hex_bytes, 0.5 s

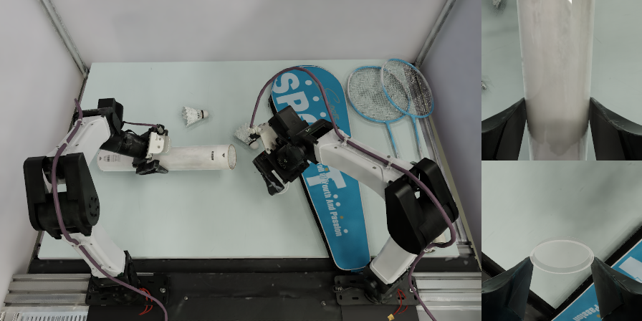R 80 857 439, -36 92 17, 69 14 71, 64. L -221 848 510, 77 63 10, -7 23 -97, 63. Camera 947, -2 86 51, 100 2 0

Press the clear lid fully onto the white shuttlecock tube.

9ED7F56CA9D2B805C0697800800800800800800716
